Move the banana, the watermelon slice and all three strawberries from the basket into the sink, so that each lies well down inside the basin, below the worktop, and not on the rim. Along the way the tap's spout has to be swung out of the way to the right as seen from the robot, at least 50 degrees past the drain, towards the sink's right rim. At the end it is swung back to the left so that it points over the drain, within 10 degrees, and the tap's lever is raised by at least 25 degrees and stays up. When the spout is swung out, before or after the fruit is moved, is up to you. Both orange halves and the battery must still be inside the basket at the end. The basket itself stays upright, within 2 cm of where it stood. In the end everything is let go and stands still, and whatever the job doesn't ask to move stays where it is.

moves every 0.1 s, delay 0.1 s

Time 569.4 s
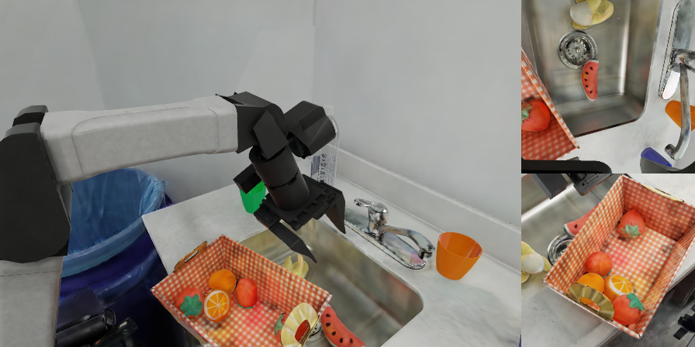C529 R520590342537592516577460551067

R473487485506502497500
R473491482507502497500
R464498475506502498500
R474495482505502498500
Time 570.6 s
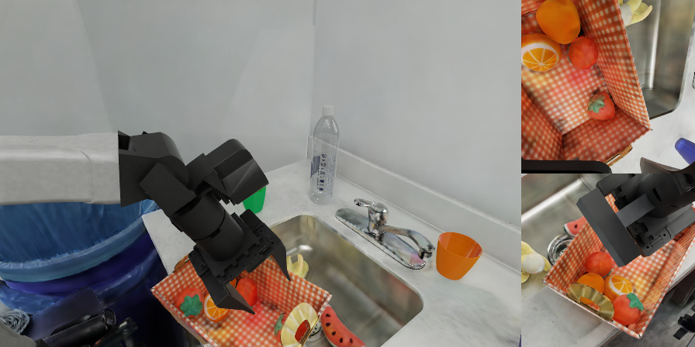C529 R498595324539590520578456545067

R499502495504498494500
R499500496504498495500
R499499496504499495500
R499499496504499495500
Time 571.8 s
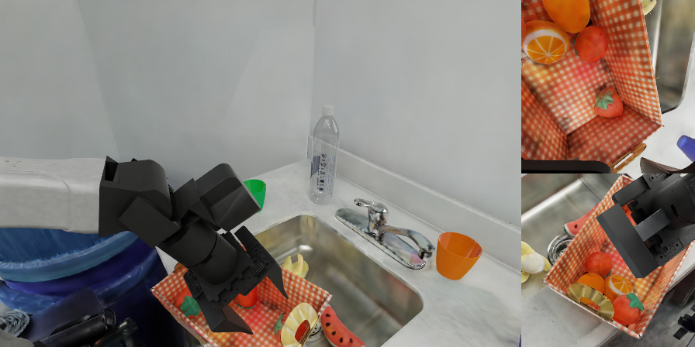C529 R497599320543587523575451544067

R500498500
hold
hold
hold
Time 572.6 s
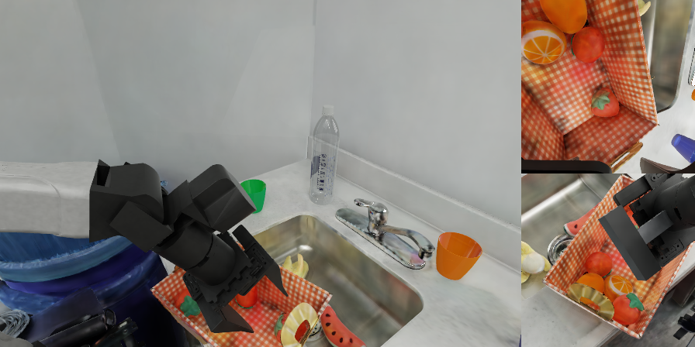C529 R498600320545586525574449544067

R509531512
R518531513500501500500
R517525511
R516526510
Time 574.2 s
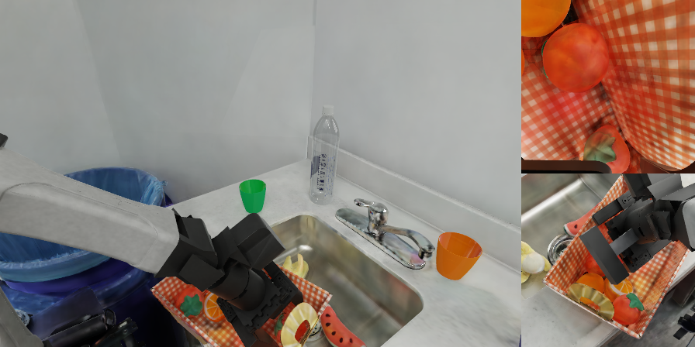C529 R507622328545585527573448545067

R503516503499502502500
R501513502499502502500
R500510501499502502494
R499510501499502502494
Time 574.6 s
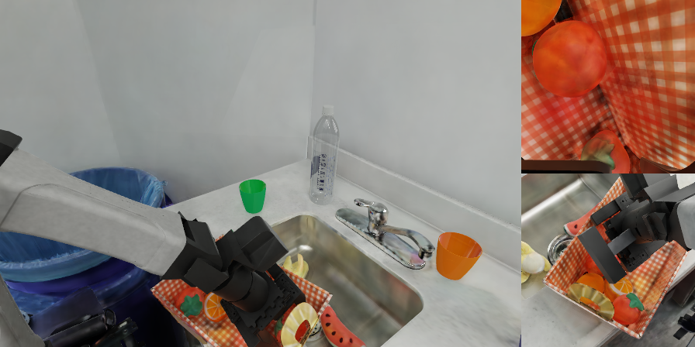C529 R509624329545585527573448545065

R498510501498502502488
R498510501498502502488
R497510500498502503488
R498508500499501502488
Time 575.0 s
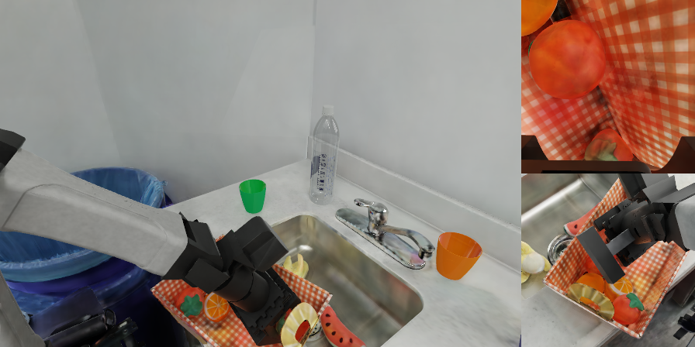C529 R509625329545585525573448544046

R498506499499501502494
R497505500499501502488
R497504500500500502494
R497504500500500502494
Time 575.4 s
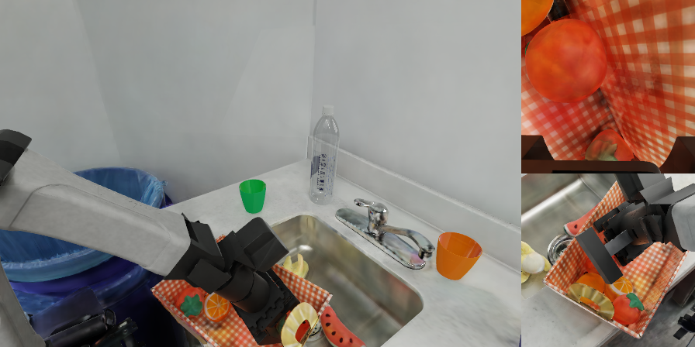C529 R509625329546586524574448544039

R498503500500500502488
R498503500500500502494
R498503500500500502494
R498503500500499502494
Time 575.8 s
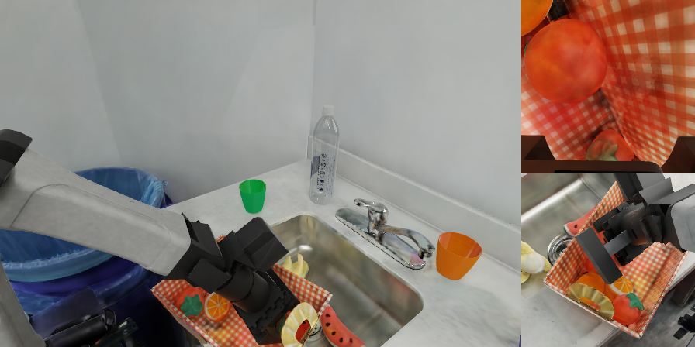C529 R509625329546586524574448544039

R498503500500499502504
R498503500
R498503500
R497503500
R495491500
R492479501
R487463502
R483448504501500502500
R476433511502506502500
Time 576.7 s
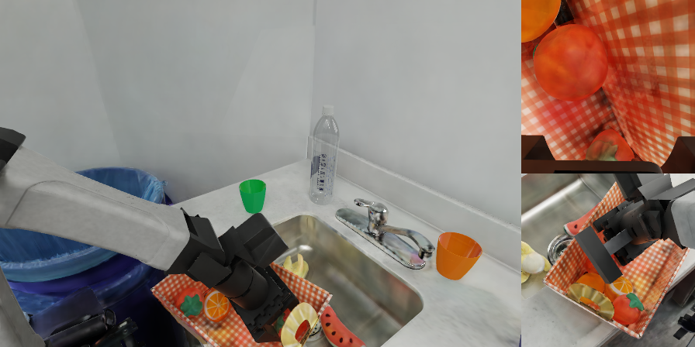C529 R506622329541588523576453545039

R474424518504511502500
R476424526504517504500
R479430526504523507500
R493447523502525508500
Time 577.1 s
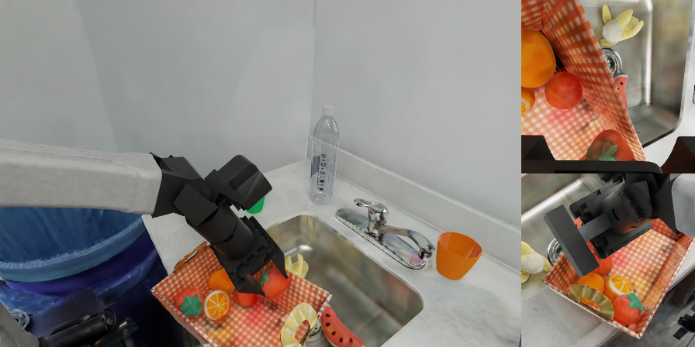C529 R501599341541588524581452535039

R505466519500525509500
R509483513497523509500
R513493512496522508500
R518493515497521506500
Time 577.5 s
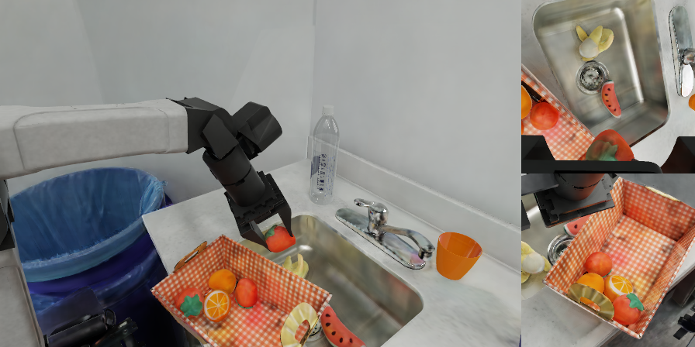C529 R505593350538591518589459519039

R520492518498518503500
R518501519499518502500
R514511516498518501500
R512518517498518501500
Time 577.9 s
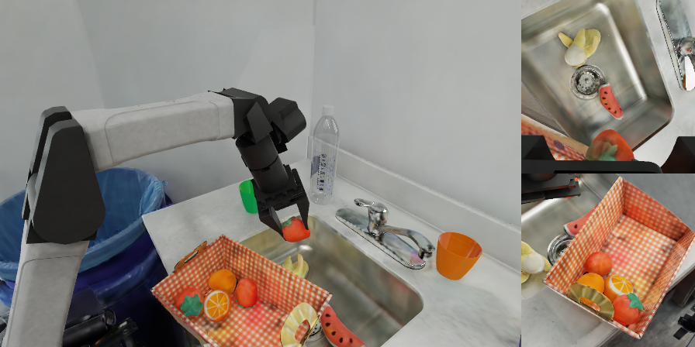C529 R513596359535593508594465502039

R509511511499513500500
R507513508499512499500
R506515506499513498500
R509520510499514497500
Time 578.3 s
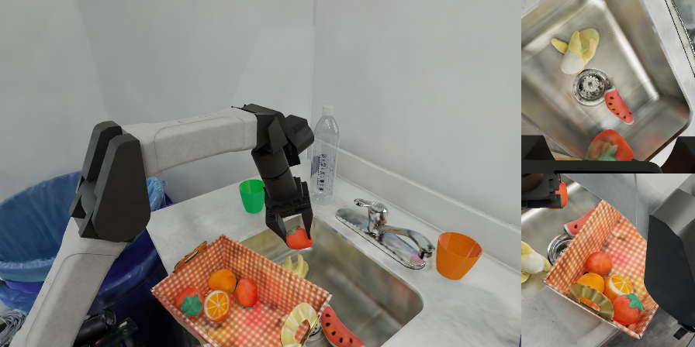C529 R515606363531595500595469491039

R508516510500511497500
R507521507499510497500
R507521504500511497500
R509526503500512496500
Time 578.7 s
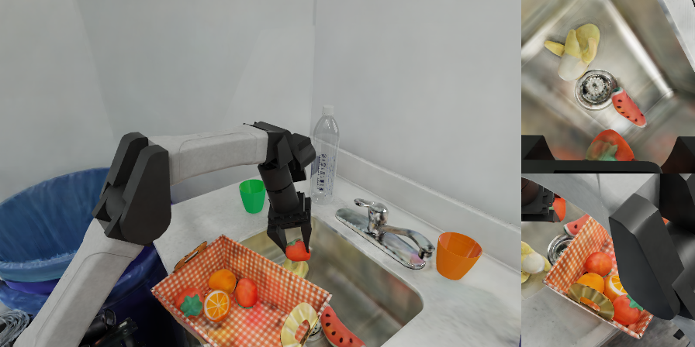C529 R515617364528596493594471482039

R509521503500509496500
R508526499500509497500
R508528496500510497500
R508534493500511497500
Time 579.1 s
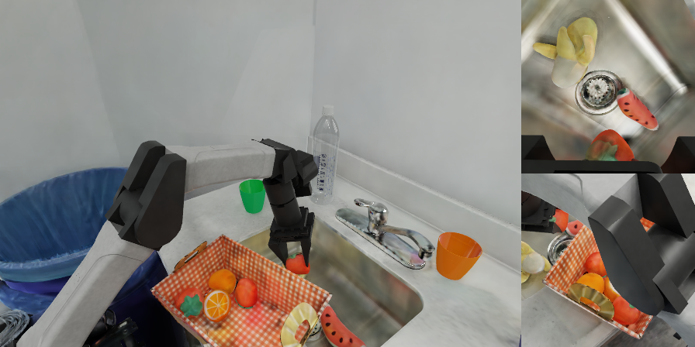C529 R514627364525596489593472475039

R509526494500509497500
R510527490500509498500
R514526486500509498500
R515530481500510498500
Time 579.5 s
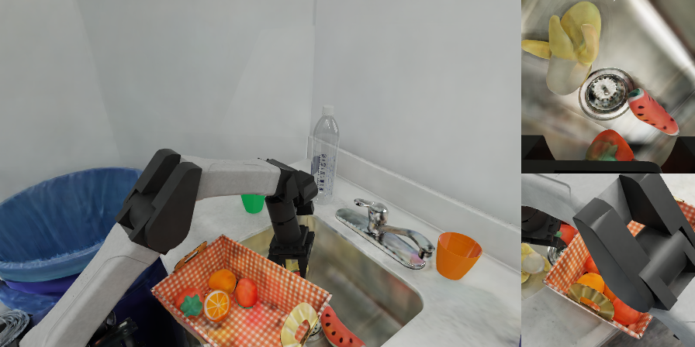C529 R513638362522596484591474468039

R514523484500508498500
R512525484500508499500
R513525485501508498500
R513522487501507498500
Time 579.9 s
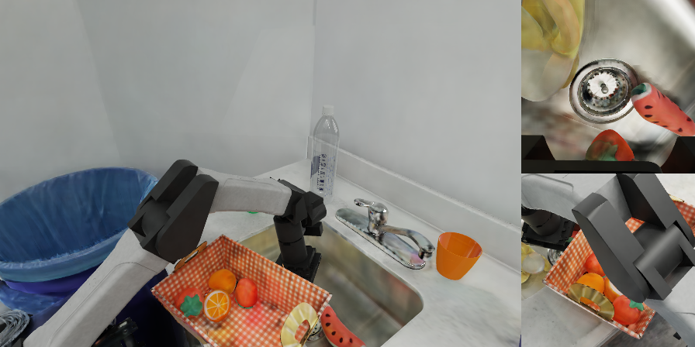C529 R515648356517597481589476461039

R512523486501506498500
R511521489501505498500
R511517492502504498500
R511512495502503497500
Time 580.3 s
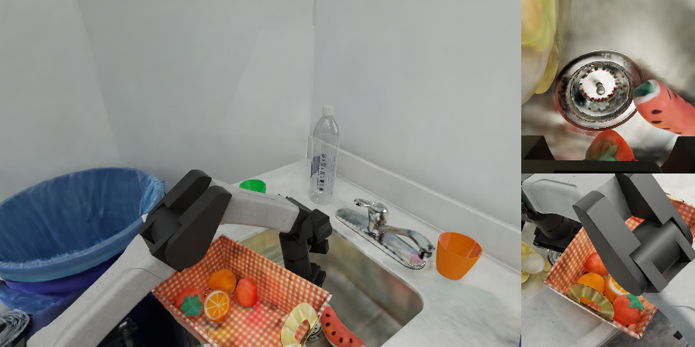C529 R515657351514597478587478457039

R511510497502503497500
R510508498502502497500
R510507499502502497500
R510506499503501497500
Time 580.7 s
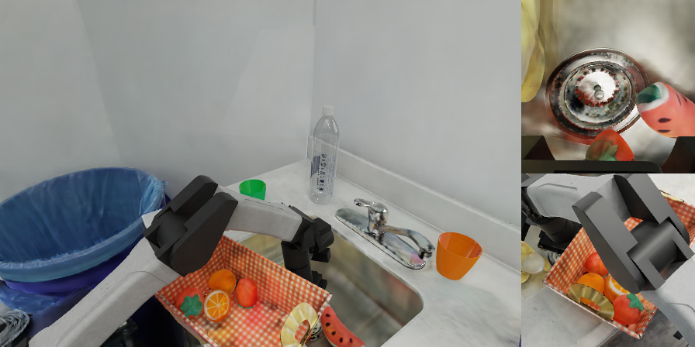C529 R515661350513597478587478455039

R511505499503502497500
R510506498502502497500
R510505499502501497500
R509503500502501497525
